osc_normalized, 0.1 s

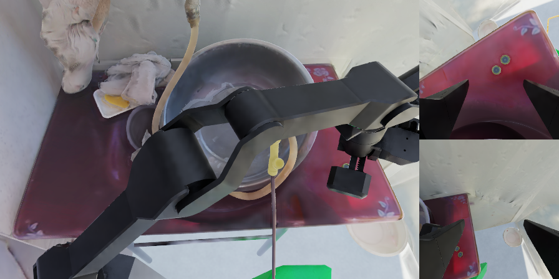R 348 -314 301, 78 -1 -62, -1 -100 1, 86. L 329 -142 77, 24 -32 -92, -94 16 -30, 80. Camera 19 89 533, 53 11 -84, 20 -98 0

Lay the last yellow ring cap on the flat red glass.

[0.000, 0.000, 0.000, 0.000, 0.000, 0.000, -1.00, -0.019, 0.023, 0.069, -0.002, -0.004, -0.001, -1.00]
